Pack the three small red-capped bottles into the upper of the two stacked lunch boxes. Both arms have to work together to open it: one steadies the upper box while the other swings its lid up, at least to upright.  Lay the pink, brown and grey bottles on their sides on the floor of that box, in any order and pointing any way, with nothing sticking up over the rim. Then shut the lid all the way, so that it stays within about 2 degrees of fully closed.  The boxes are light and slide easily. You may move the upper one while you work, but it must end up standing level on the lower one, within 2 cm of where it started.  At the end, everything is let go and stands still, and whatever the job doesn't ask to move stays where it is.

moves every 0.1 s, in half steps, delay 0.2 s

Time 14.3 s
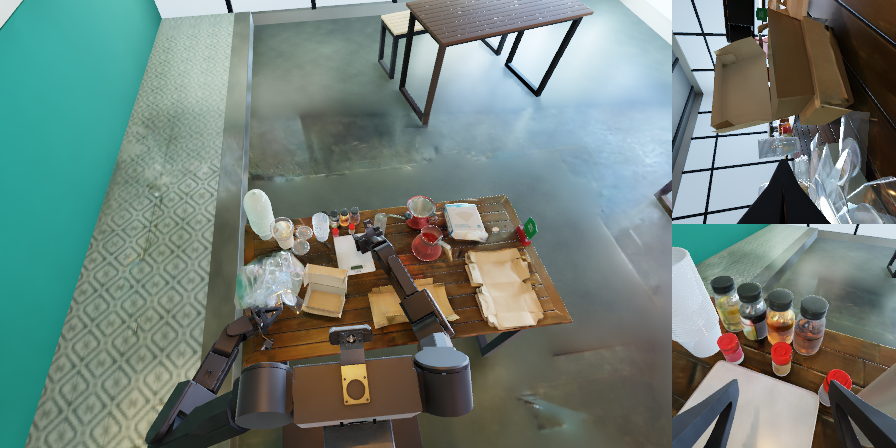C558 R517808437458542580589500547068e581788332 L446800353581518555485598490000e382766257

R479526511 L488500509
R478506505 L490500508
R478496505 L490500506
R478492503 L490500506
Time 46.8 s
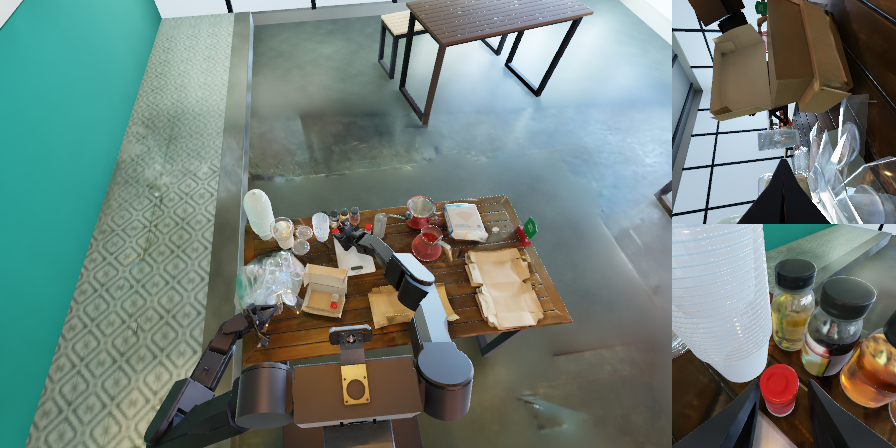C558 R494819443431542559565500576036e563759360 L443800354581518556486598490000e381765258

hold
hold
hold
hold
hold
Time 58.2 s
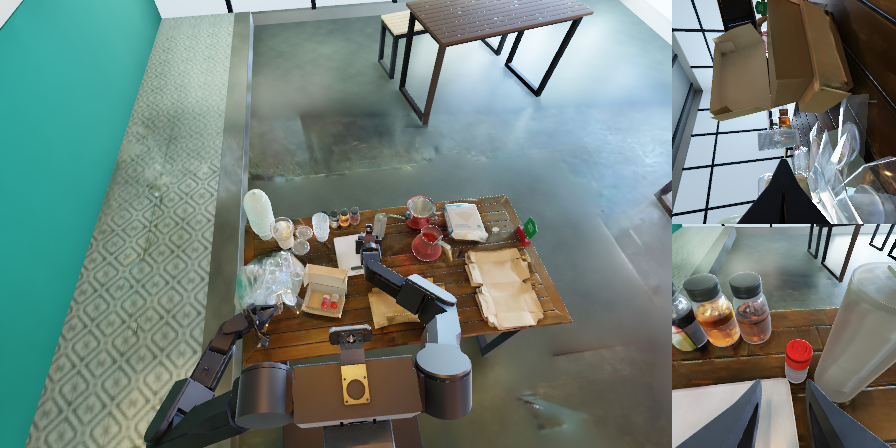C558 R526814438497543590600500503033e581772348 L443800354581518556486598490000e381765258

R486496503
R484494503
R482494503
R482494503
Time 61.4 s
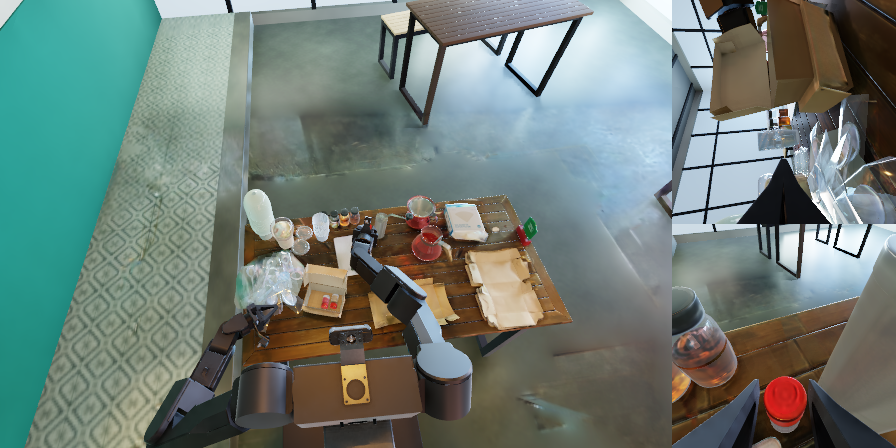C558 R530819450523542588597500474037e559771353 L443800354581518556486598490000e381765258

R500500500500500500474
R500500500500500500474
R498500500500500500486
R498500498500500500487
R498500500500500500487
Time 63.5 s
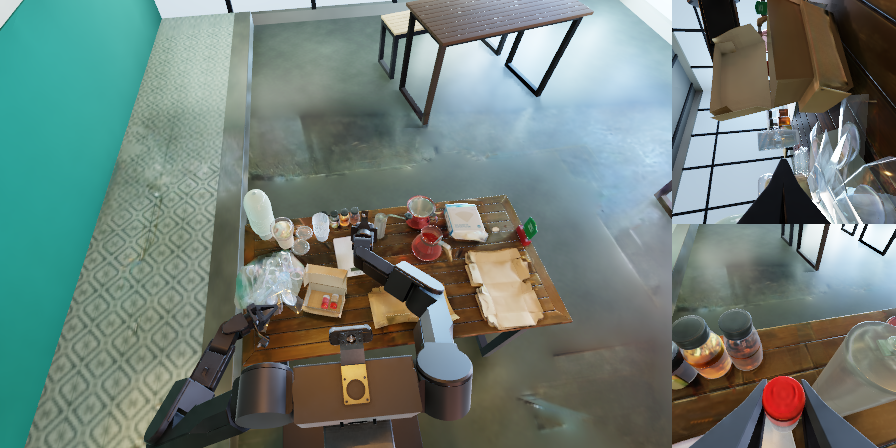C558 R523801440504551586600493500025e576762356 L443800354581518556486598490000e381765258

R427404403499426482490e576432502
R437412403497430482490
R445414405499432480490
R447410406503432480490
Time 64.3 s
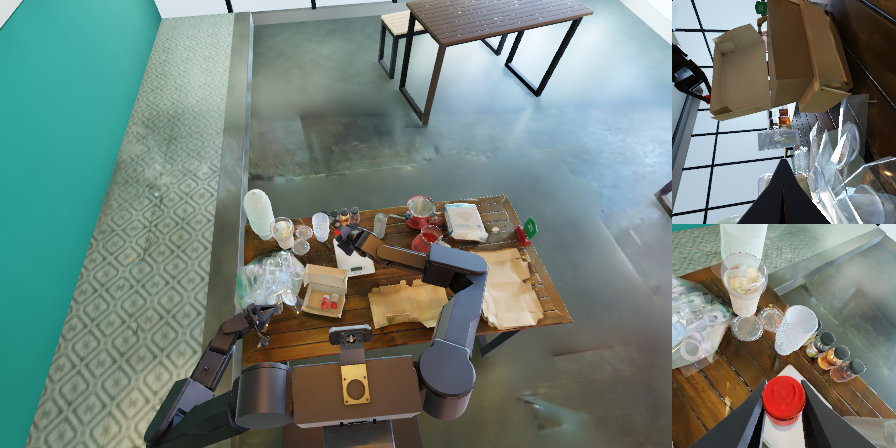C558 R493766404443564552546472585025e596732360 L443800354581518556486598490000e381765258

R451456400495436478490
R445476393493436472490
R443498389490436468490
R451520390492440462490e407472531
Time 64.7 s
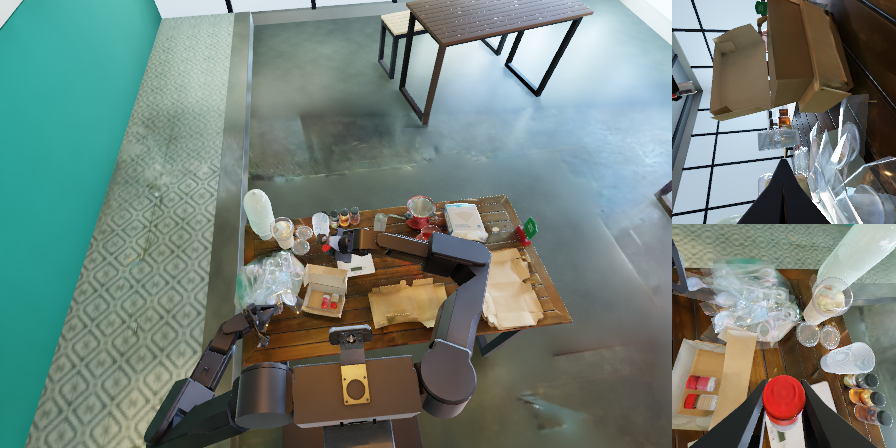C558 R483756381436575517496475597025e590721363 L443800354581518556486598490000e381765258

R455526394498442460490e393476527
R457538404500442460490
R468548421506442458490
R484566453514446457490
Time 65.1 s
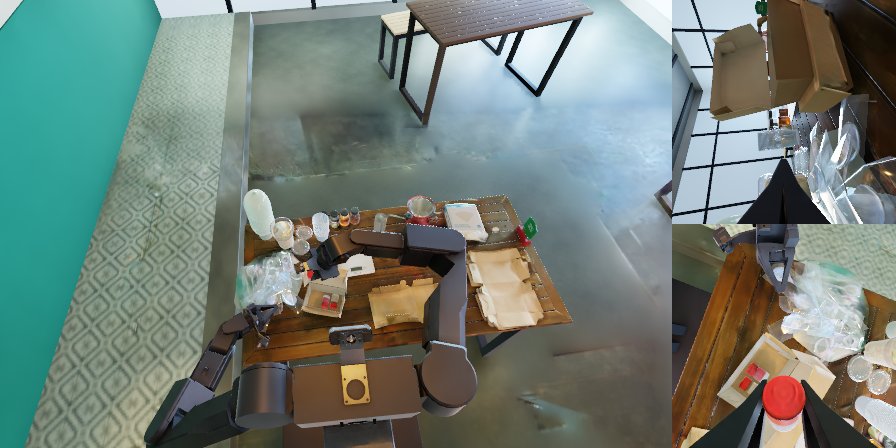C558 R474760357459590489447486584025e571714368 L443800354581518556486598490000e381765258

R495582472520446457490
R508598496528448461490
R513606511534450464490
R521606517533456472490e433526491
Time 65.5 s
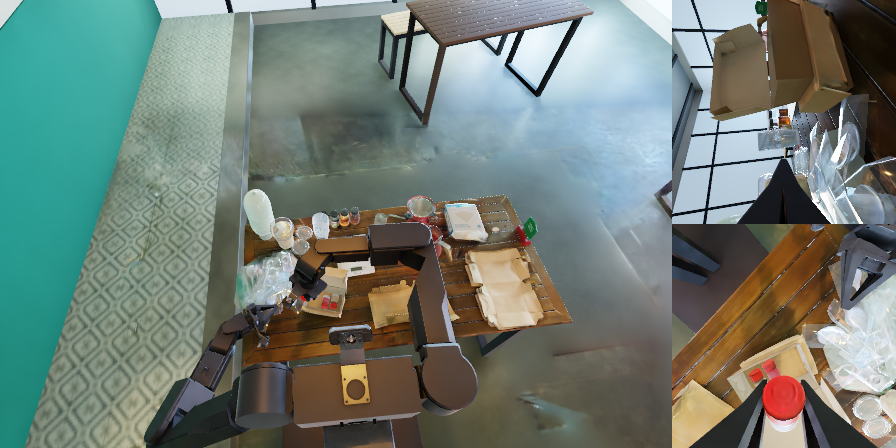C558 R471773349490599493415495552025e549710369 L443800354581518556486598490000e381765258

R521610517531458480490e454548492
R527588523519470485490
R521570525508484492490
R515544529506494496490
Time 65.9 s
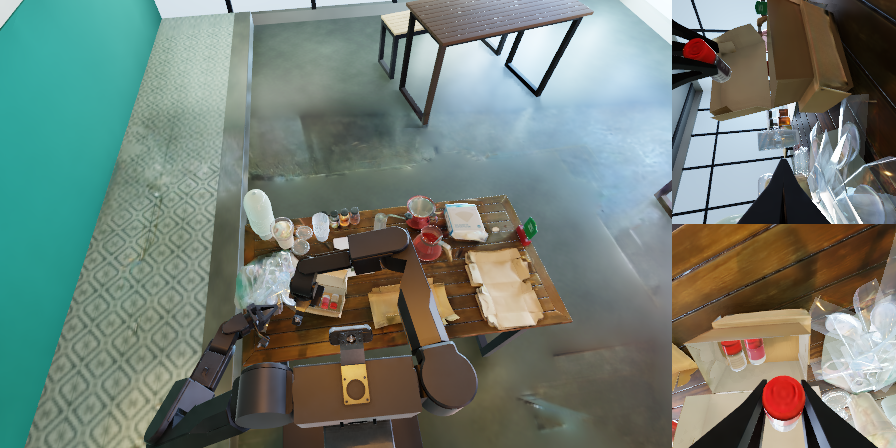C558 R474790355503599516403499523025e538714368 L443800354581518556486598490000e381765258

R513528517
R509514512
R508512506
R510514500
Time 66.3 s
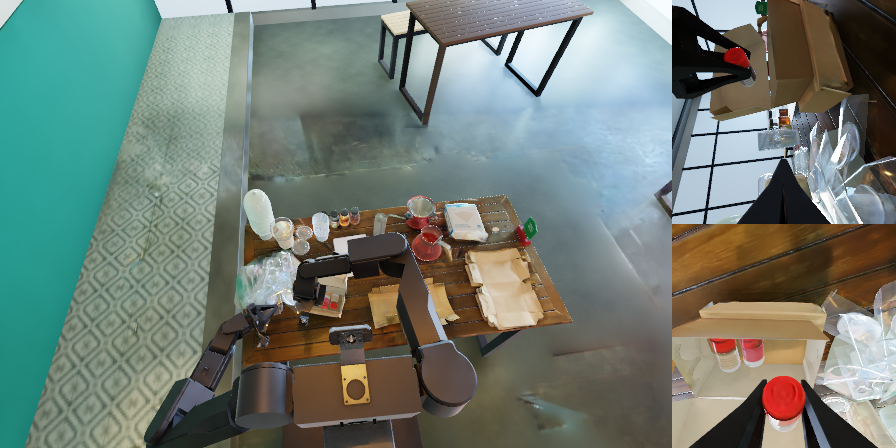C558 R475795359504598520402500519025e537720368 L443800354581518556486598490000e381765258

R510514500
R510514500
R510514500
R510510504
R506504504
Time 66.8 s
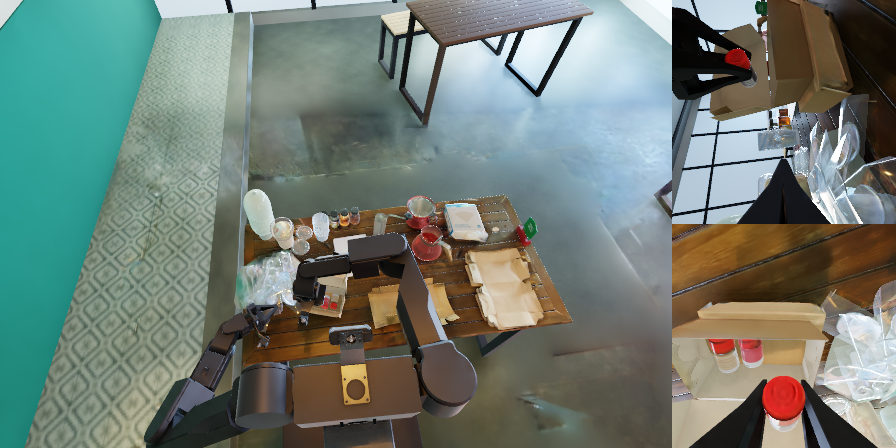C558 R475795359504598519402500519025e538721368 L443800354581518556486598490000e381765258

hold
hold
hold
R502510504
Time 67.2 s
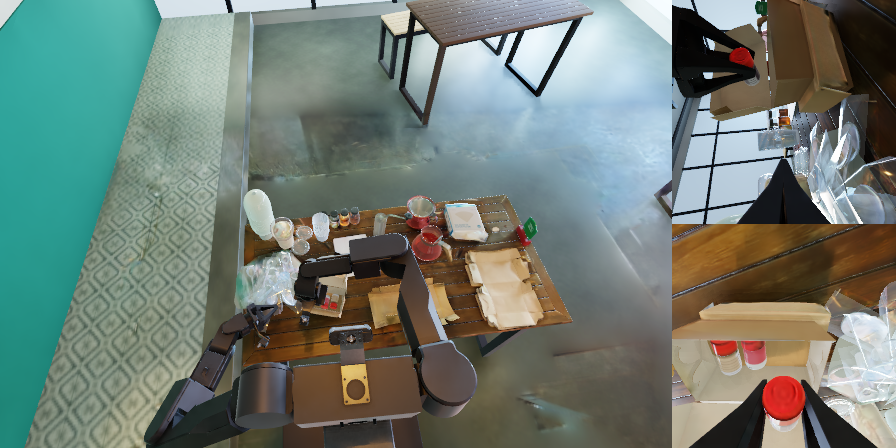C558 R476796359504598519402501520025e539722368 L443800354581518556486598490000e381765258

R502520506
R504536508
R505546512498504502490
R504548508496504502490
R504544502e498522496
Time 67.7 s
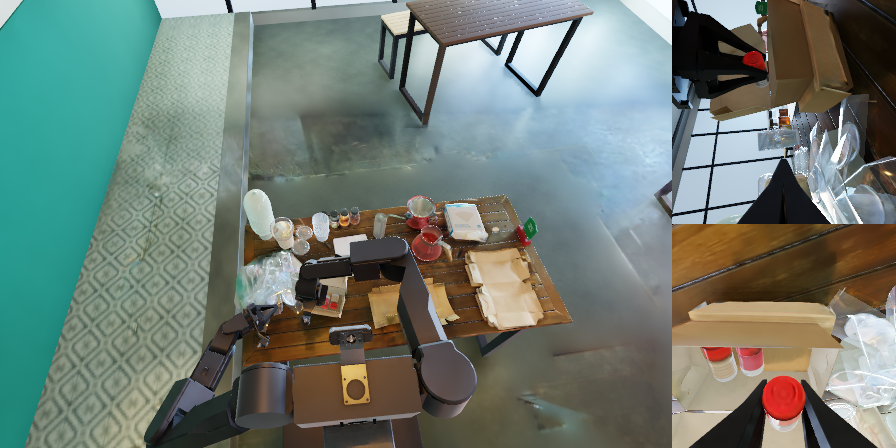C558 R476802362503598520402500519025e539727368 L443800354581518556486598490000e381765258

R500532500e490502498
R506524506
R502514504
R500512498
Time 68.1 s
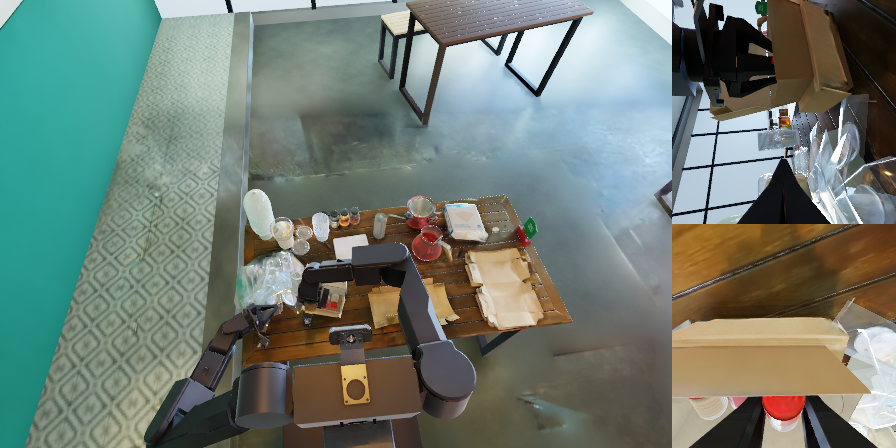C558 R477809362502598518402498521025e540733367 L443800354581518556486598490000e381765258

R500510494
R500506494e490492498
R500504496e490488500
hold
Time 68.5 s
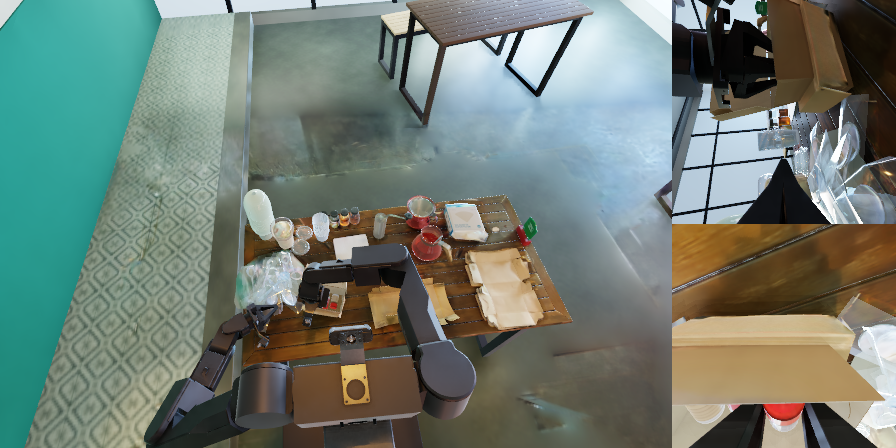C558 R477811362502599517402499522025e540733367 L443800354581518556486598490000e381765258

R496494502
R494494502
R494494500
R498496498
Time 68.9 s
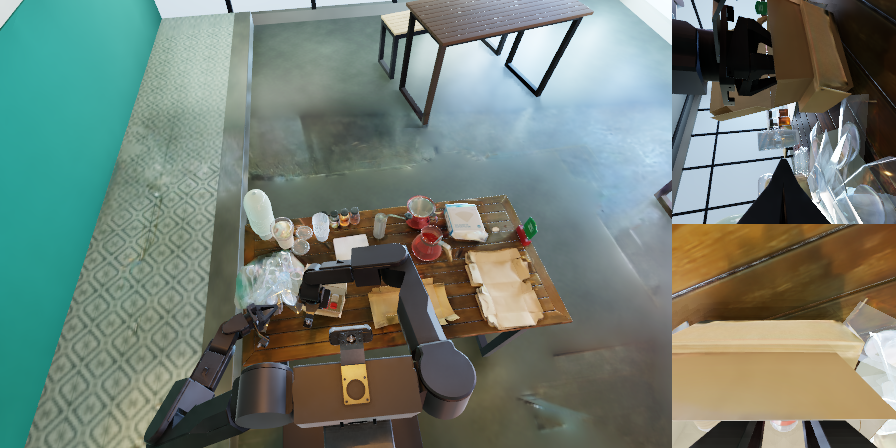C558 R478811362504598517402500521025e540733367 L443800354581518556486598490000e381765258

R500500498
hold
hold
R500500500500500500514 L506502498
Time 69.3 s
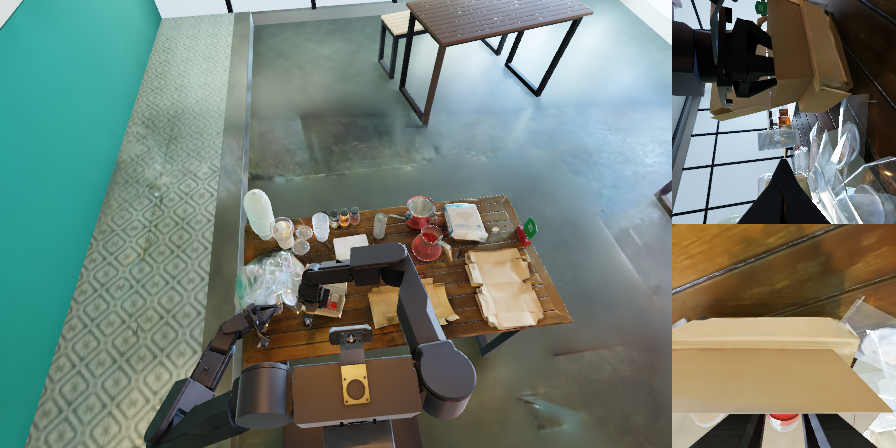C558 R477811362504598518402500521025e539732367 L443800354581518556486598490000e381765258

R500500500500502500509 L512502495
R500500500500502500506 L526508491500498500500
L539510484500496500500
R504480498e498468504 L565516471498496496500
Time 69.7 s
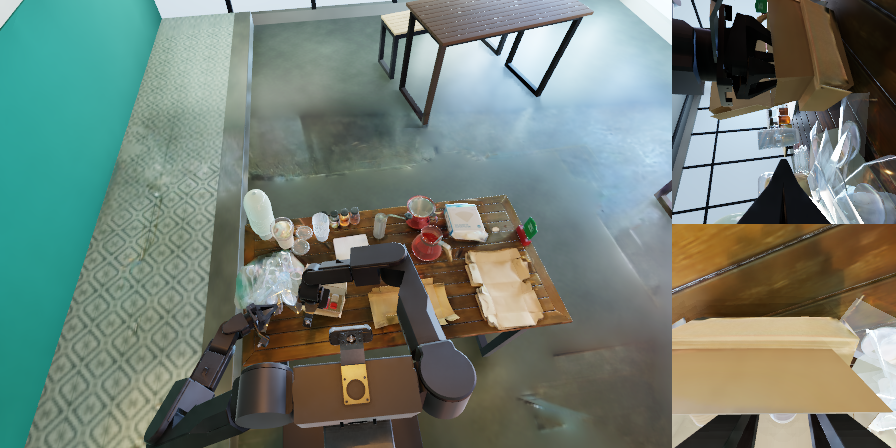C558 R477811362503598518402500521033e539731367 L443800355579518558484598491000e382766257

R506458498e500450506 L580522464500496496500
R510420506506496500500 L590522460500496494500
R514402499506498500500 L592522459498496494500
R524390499512498497500 L594520463500496494500
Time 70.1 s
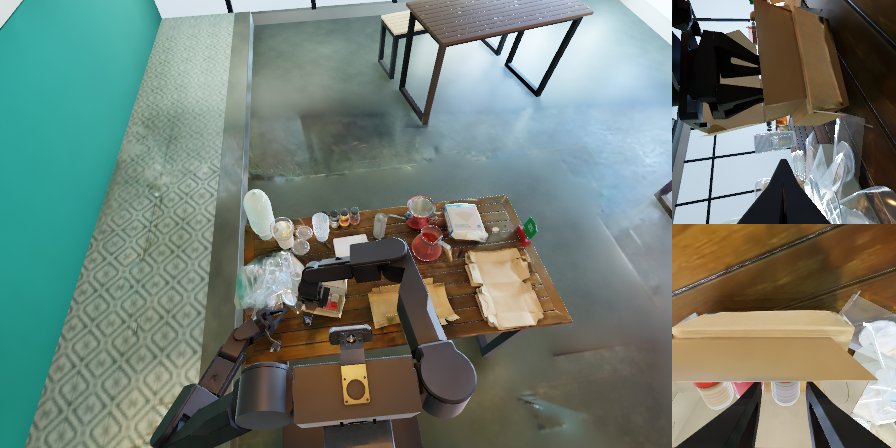C558 R478803362504598518402500522033e539722367 L454805350575519563484598490000e386771254

R532386504516498497500 L595518467500494494500
R536392508518498497500 L591518484500496494500
R534398508516500497500 L588514498500498494500
R536422536512500497500 L567508517
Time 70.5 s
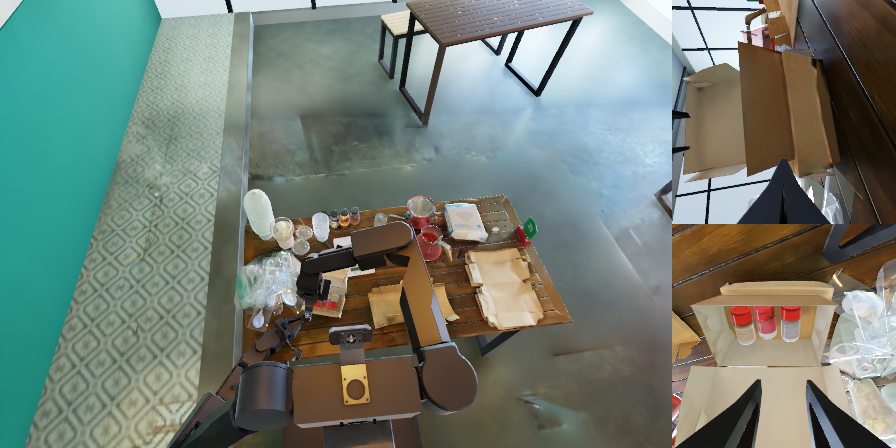C558 R481780361505596527402499521033e541702367 L470810345573519566485598488000e394780252

R537440564510500498500 L549498530
R530470587504506502500 L527500527
R519484599502508506500 L519506517
R507494564498510508500 L510510508
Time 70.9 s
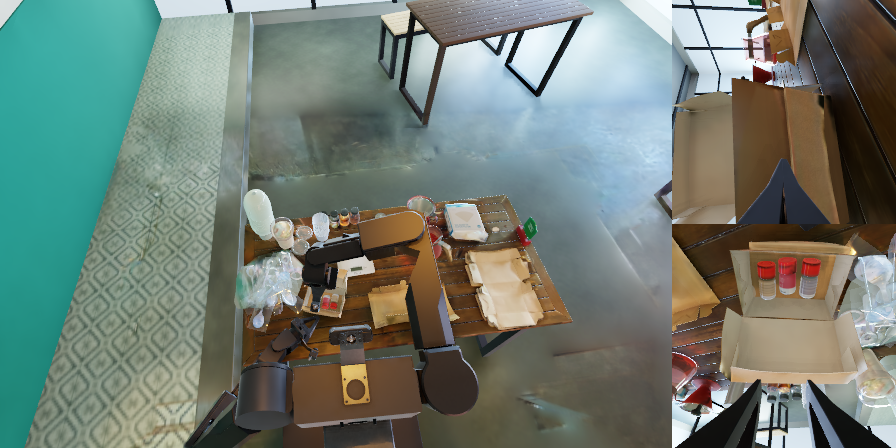C558 R488769370509594534401503516033e545691365 L480811348573516567488599489000e400786254

R505512520492510506500 L506506506
R500508500496504504500 L504504506
R498504500496504504500 L504504504
R500504500 L504502504
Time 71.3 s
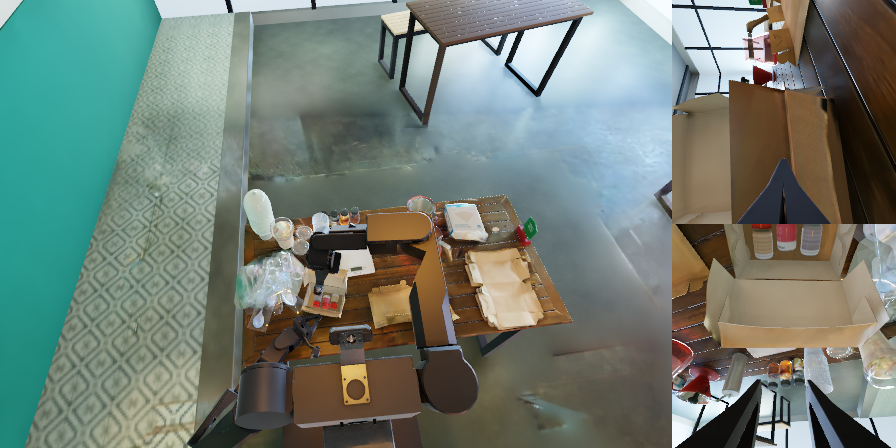C558 R489767378508593535402501519033e549694366 L481812349573517567488599489000e401788256

R500504500
R502506500
R504504502
hold
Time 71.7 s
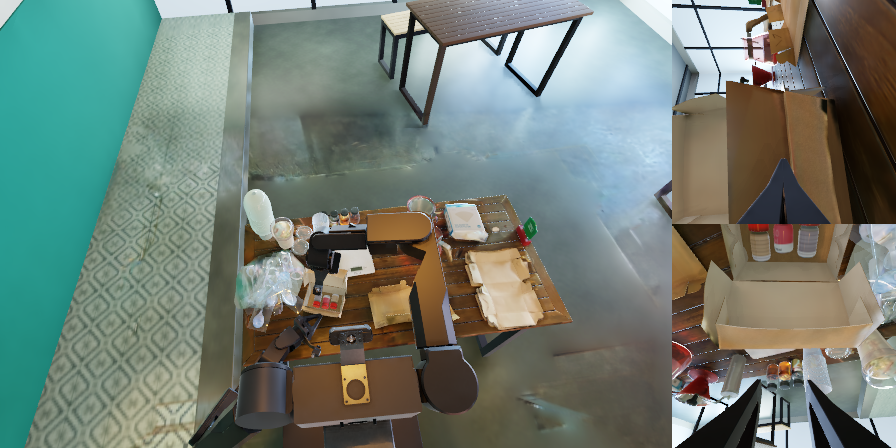C558 R488768378507594533402500520033e549694366 L482812350573517567488599489000e402788256

hold
hold
hold
R505502518 L502500504
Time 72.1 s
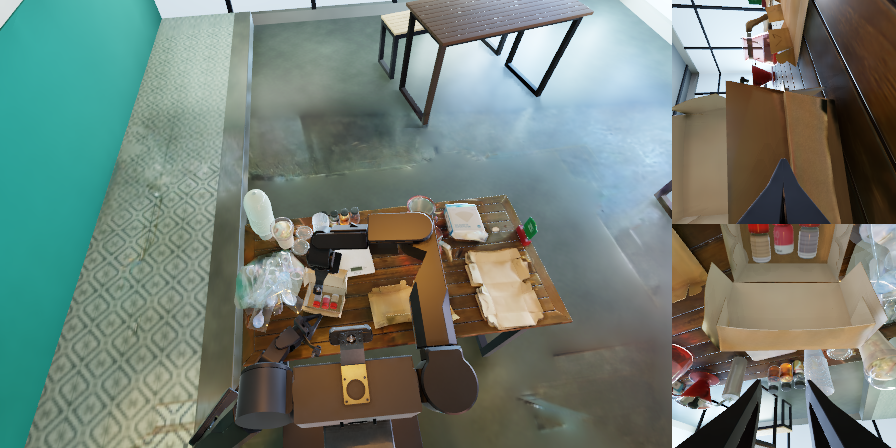C558 R489768378507594533402500521033e550696367 L482812350573517567488599489000e402788256

R508504538 L506502506
R511508560 L508502510
R513510567e514542509 L511502511
R511532566e506530506 L508502510
R511546560 L504500506
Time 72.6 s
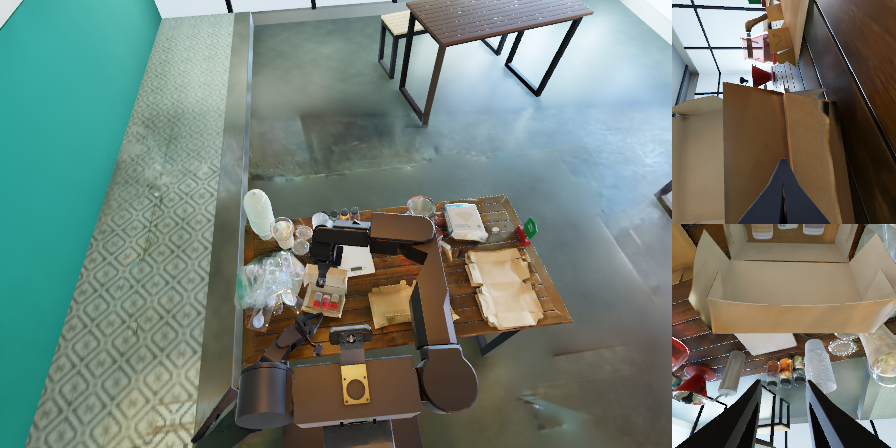C558 R491770388507594533402500520033e552702368 L483812351572517567488599488000e403789258

R505568524
R497584488
R494556464e486504499
R492520450e480462495
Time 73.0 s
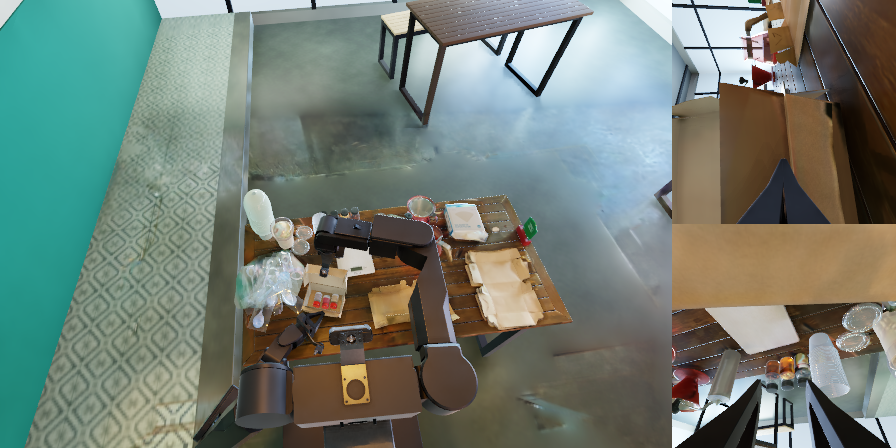C558 R492781395506595532402498522033e553708369 L484812352572517567488599489000e404790258

R498486462510494492500
R490472466508492496500
R488480457506490496500
R485486447504492496500e463438486
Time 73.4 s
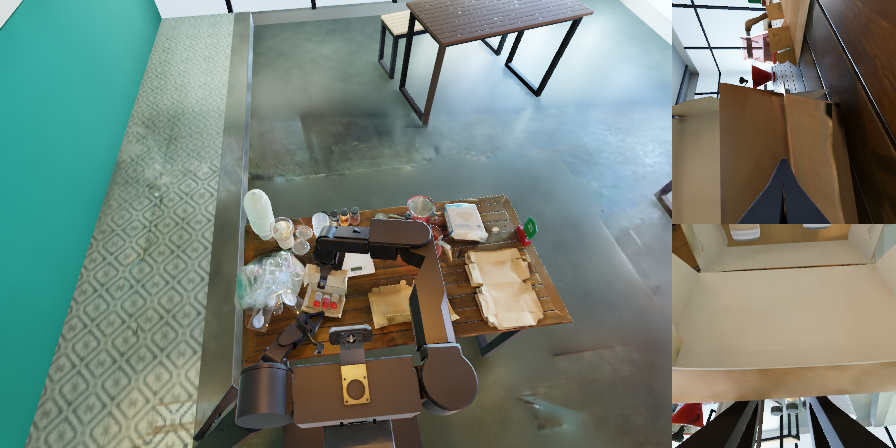C558 R491784387506595531403498525033e551706369 L484812352572517567488599489000e404790258

R483492439506490494500e457440484
R487496437508488492500
R485512431504488494500 L494498492
R491520428502490494500 L485496483
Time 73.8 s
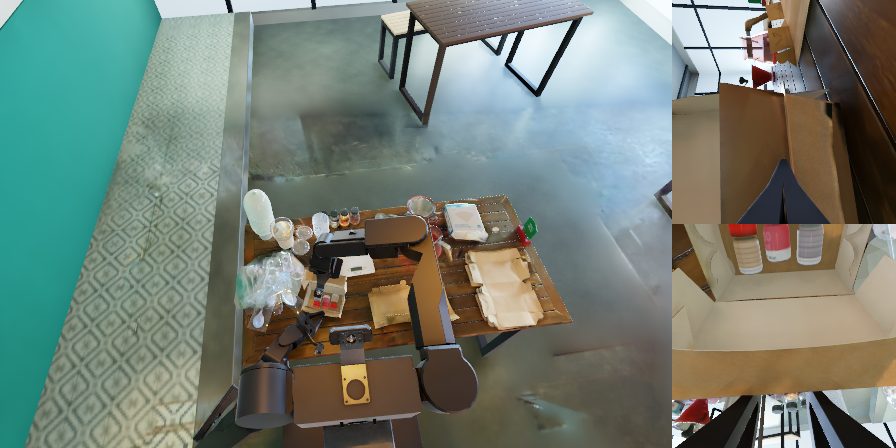C558 R488782378506595532403497525033e547699367 L484812352572517567488599489000e403790258

R489524434502490496500 L460490464
R491528440502490496500 L439488445
R493538444502492494500 L406472465498506502500
R495548444500490494500 L391458491500510500500
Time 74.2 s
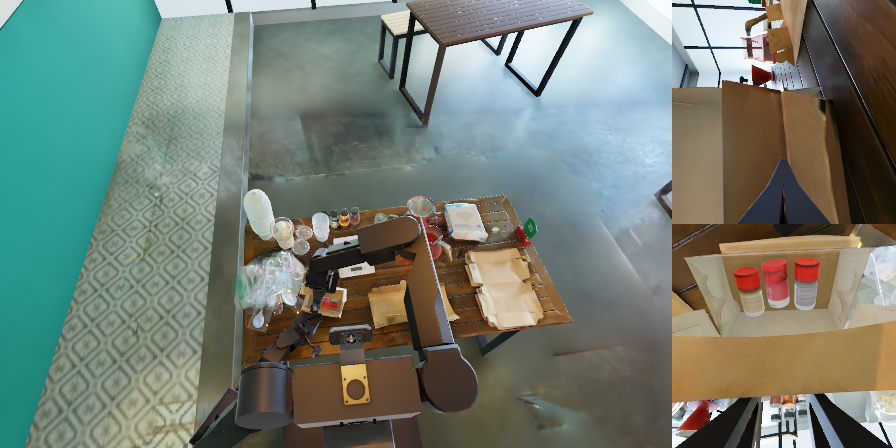C558 R486786368505594533403497525033e542700367 L478813347572518567487598488000e399785256

R496552450496490494500e480556505 L377450526506510504500
R500548460498492494500e488560507 L380458538502510504500
R494544468 L392470545502508506500
R491532478 L402470543504506506500
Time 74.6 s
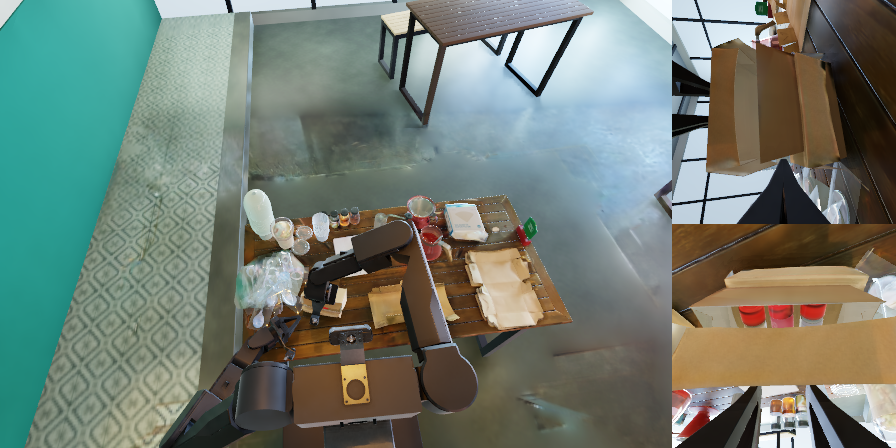C558 R486795361508594533403501523033e539706367 L458805347579517559489599487000e387772254

R492518490 L433482529
R492510490e494520500 L453490518500500502500
R492504494e496514500 L476490507
R492502492 L484492507
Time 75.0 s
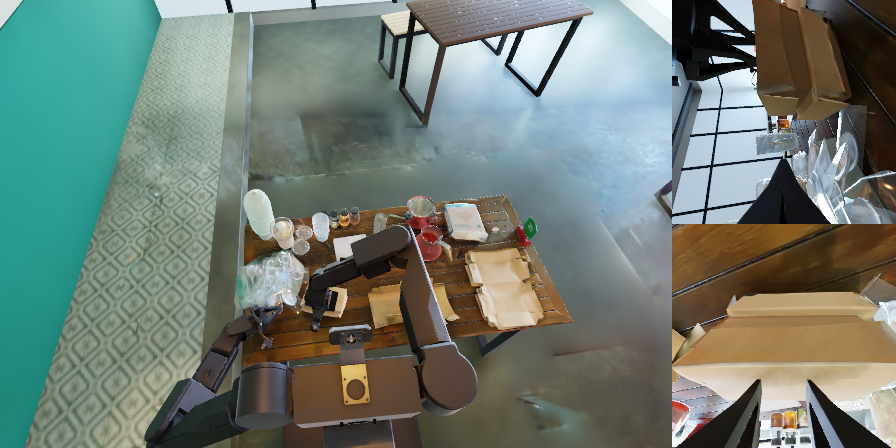C558 R486799359508594533402501522033e539712368 L445801353581517556487598489000e381765258

R494498496 L490490504
R494498498 L490490504
R494498498 L492492504
R494498498 L492492504
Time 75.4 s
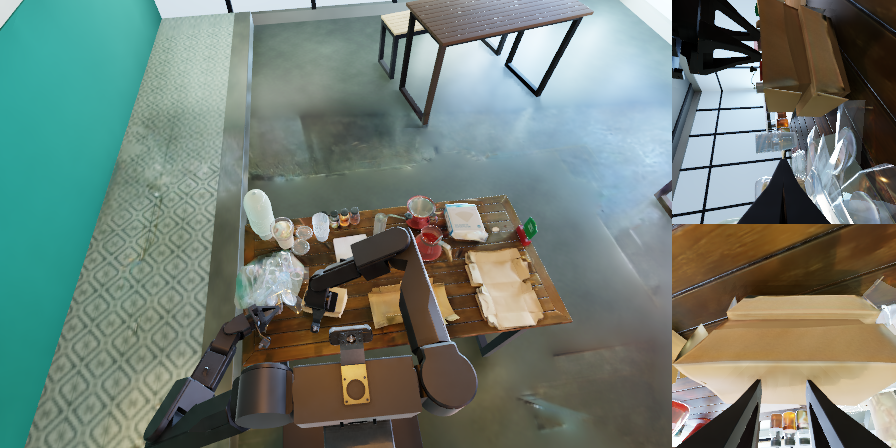C558 R486800358508594532402501522033e539714368 L444801353581518556486598489000e381765258

R496498498 L492494502
L494496500
hold
hold
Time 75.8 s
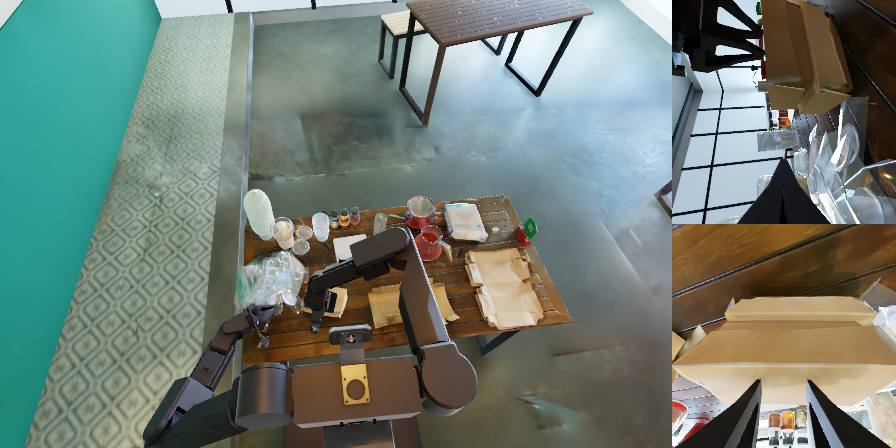C558 R485800358507594533402500521033e539714368 L443800354581517556486598490000e381764258

R498504498
R498510498
R500512498
R502518498
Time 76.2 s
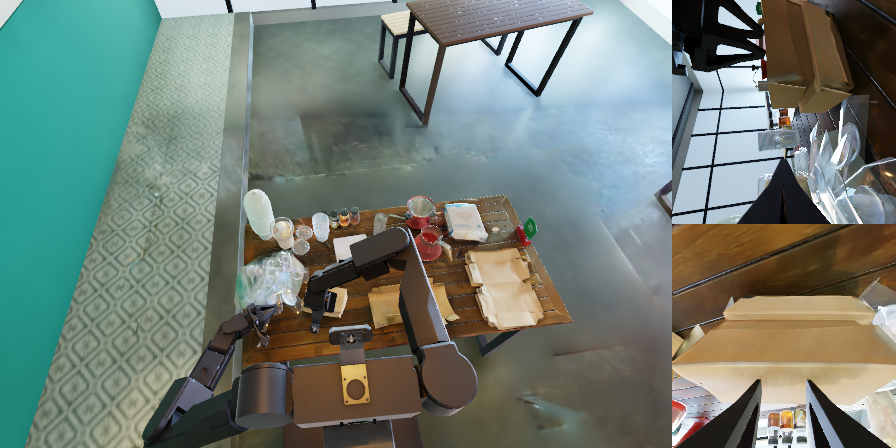C558 R484799358507594534402500521033e538714368 L443800354581517556486598490000e380764258

R504522496
R504520496
R504520496
R504522498e506528502
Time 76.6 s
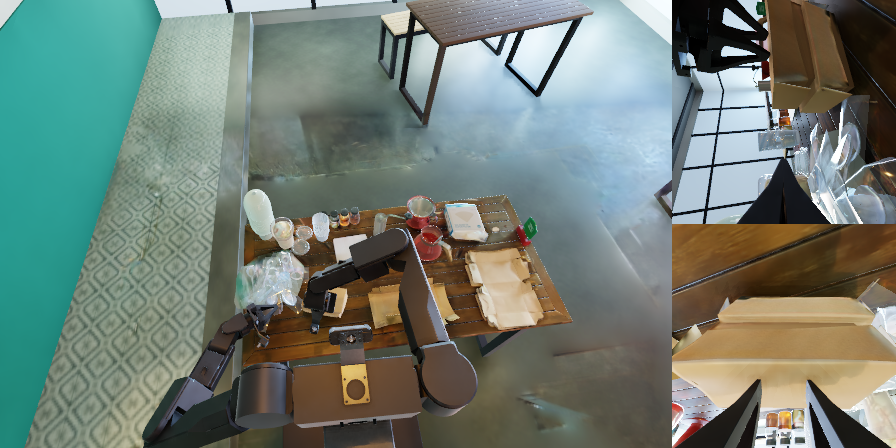C558 R484801358506594534402499520033e538715368 L443800354581517556486599490000e380764258

R500500500500500500500
R500500500500500500500
hold
R504502500
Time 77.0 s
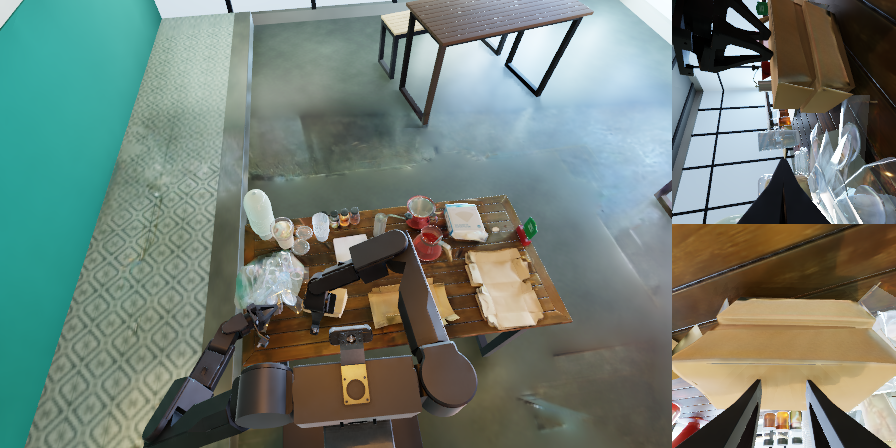C558 R484801358506594535402500518033e538717368 L443800354581517556486599490000e380764258

R504488500
R504472500
R514436503
R522406507
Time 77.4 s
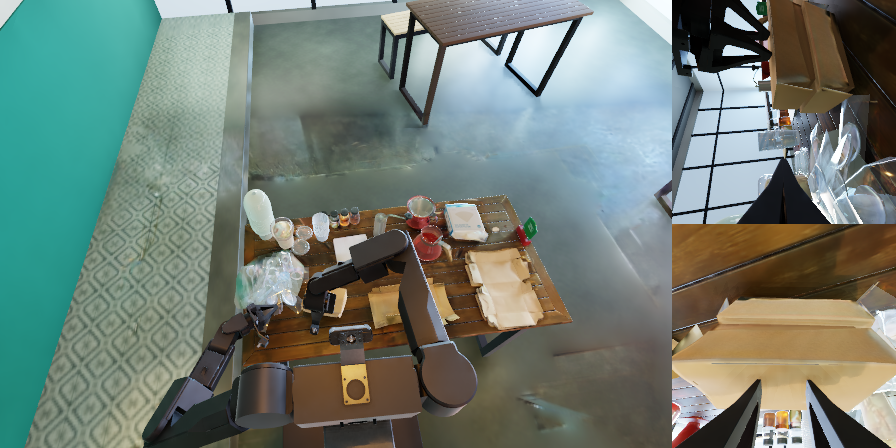C558 R484800358507594534402500519033e539714368 L443800354581517556486599490000e380764258

R547418512
R573450516
R586472506e578458502
R582476502e574460498
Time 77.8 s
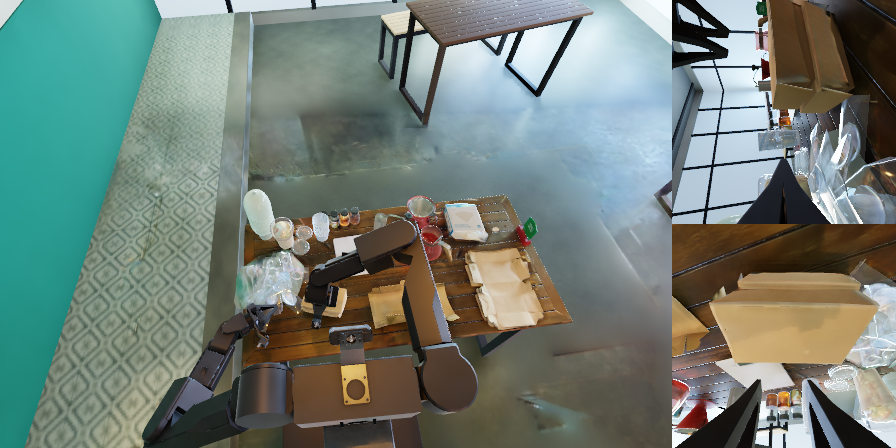C558 R490786360506593536402499519033e545703368 L443800354581517556486599490000e380764258

R585474510
R586488508
R566494503
R552492503
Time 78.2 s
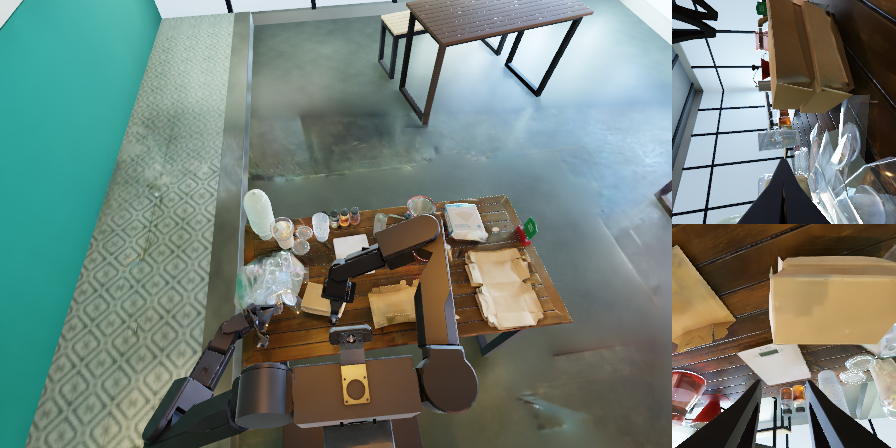C558 R503782360505594534402498519033e558698368 L443800354581517556486599490000e380764258

R548490504
R550490504
R542492504
R536494502
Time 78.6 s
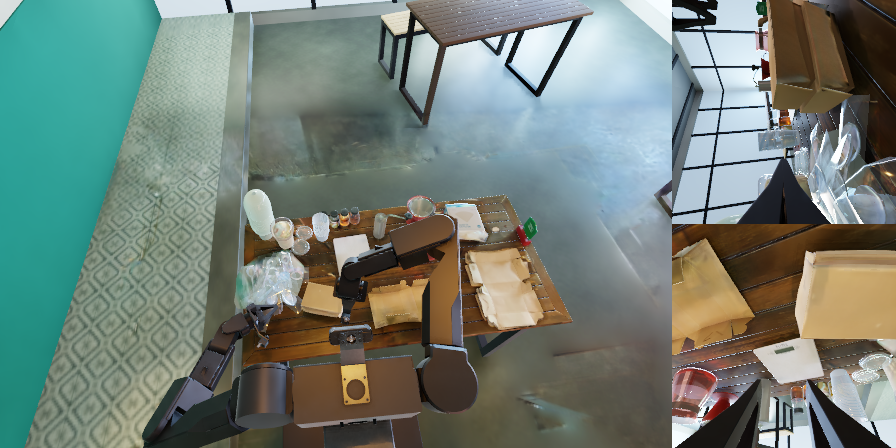C558 R510781361505594534402499519033e566698367 L443800354581517556486599490000e380764258

R532494502
R524494503
R522494503
R524494503
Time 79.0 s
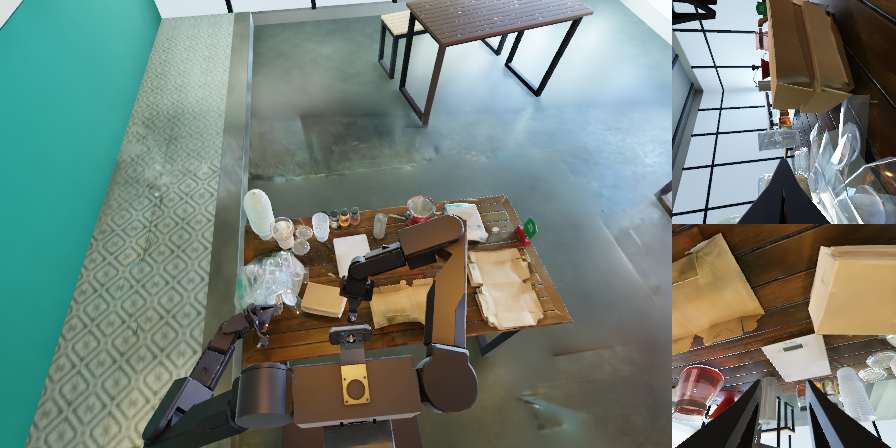C558 R514780361505594534402499519033e571697367 L443800354581517556486599490000e380764258

R528492505
R526492505
R520494503
R516496501
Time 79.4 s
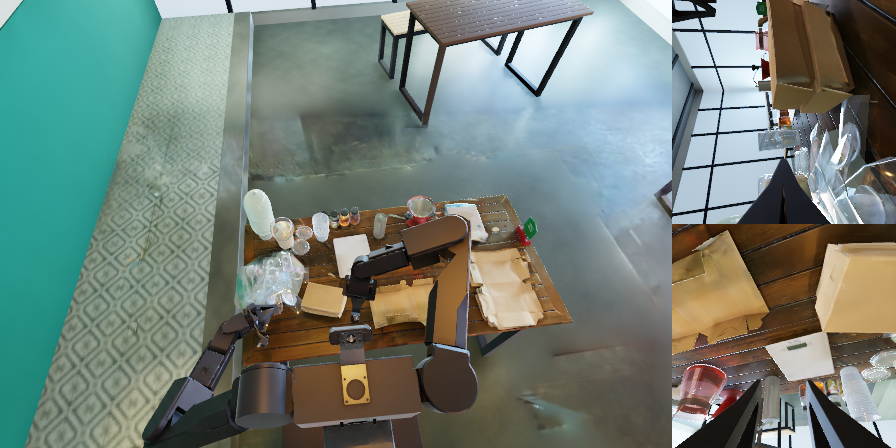C558 R517780361506594534402499519033e573697366 L443800354581517556486599490000e380764258

R514496501
R514496501
R512496501
R512496503
R508498502
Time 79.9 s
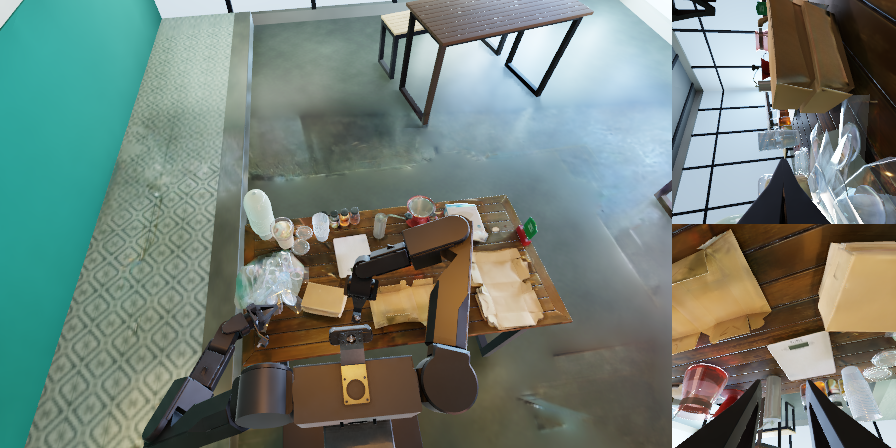C558 R517779361506594534402499519033e574697366 L443800354581517556486599490000e380764258

R506500500
hold
hold
hold
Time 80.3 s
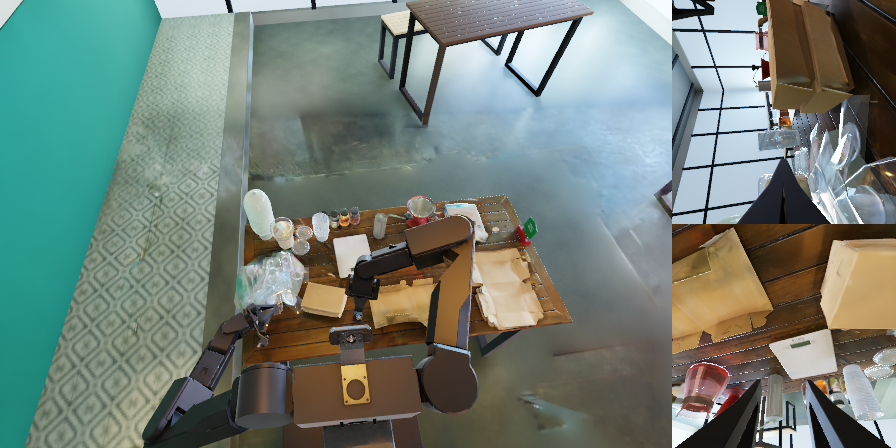C558 R518779361506594534402499519033e575696366 L443800354581517556486599490000e380764258

hold
hold
hold
hold
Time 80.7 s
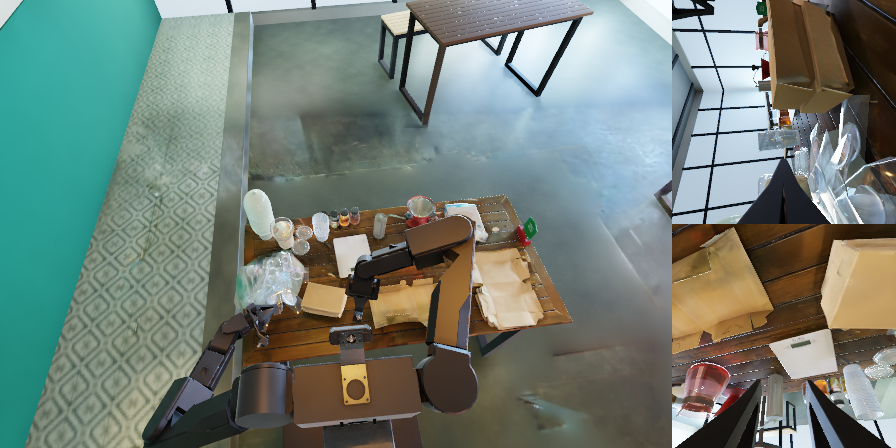C558 R518779361506594534402499519033e575696366 L443800354581517556486599490000e380764258

hold
hold
hold
hold
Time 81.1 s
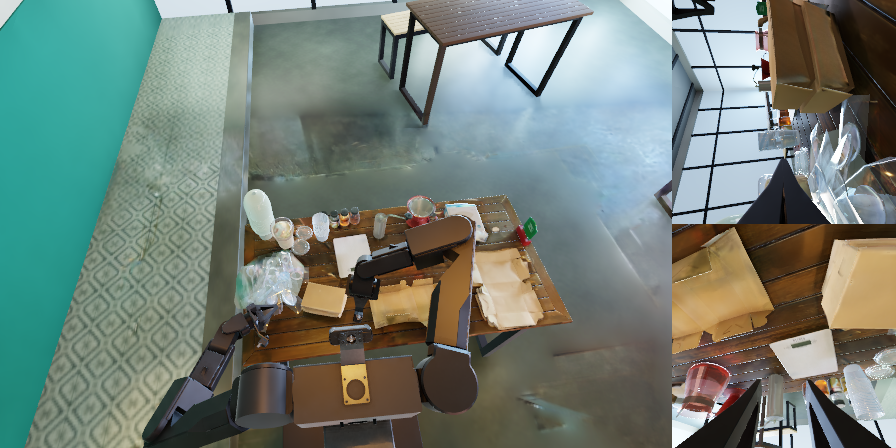C558 R518779361506594534402499519033e575696366 L443800354581517556486599490000e380764258

hold
hold
hold
hold
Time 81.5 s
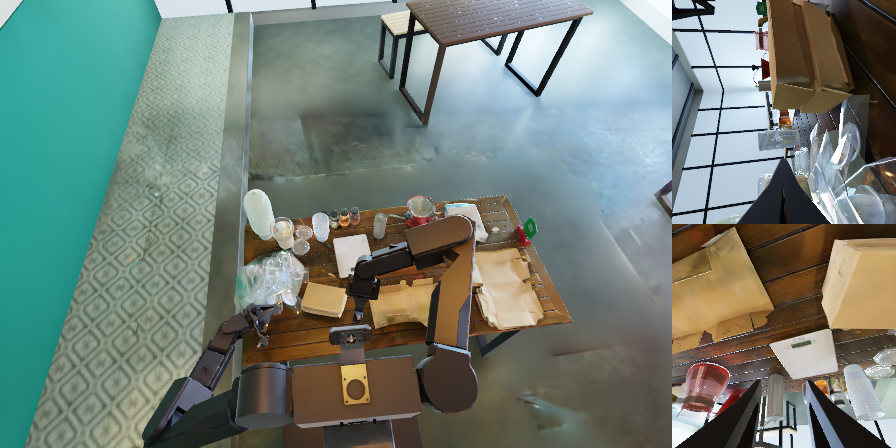C558 R518779361506594534402499519033e575696366 L443800354581517556486599490000e380764258

done
